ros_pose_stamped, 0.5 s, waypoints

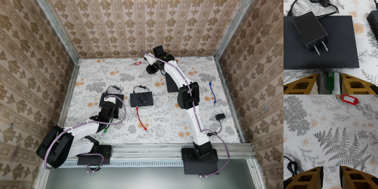R 541 -13 116, 38 44 -82, 73 -69 -3, 22. L 269 218 49, 73 -6 -68, -6 -100 2, 24. Camera -161 -9 975, 50 5 -86, 4 -100 -3
right_pose: {position: {x: 0.5415, y: -0.0132, z: 0.1162}, orientation: {x: -0.877, y: -0.374, z: -0.272, w: 0.132}}
right_gripper: {position: 0.0219}
left_pose: {position: {x: 0.2694, y: 0.2180, z: 0.0493}, orientation: {x: 0.915, y: -0.023, z: 0.402, w: 0.023}}
left_gripper: {position: 0.0242}

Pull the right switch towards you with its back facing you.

right_pose: {position: {x: 0.5729, y: -0.0796, z: 0.0968}, orientation: {x: -0.871, y: -0.406, z: -0.276, w: 0.025}}
right_gripper: {position: 0.0234}
left_pose: {position: {x: 0.2615, y: 0.2185, z: 0.0485}, orientation: {x: 0.920, y: -0.023, z: 0.392, w: 0.015}}
left_gripper: {position: 0.0249}
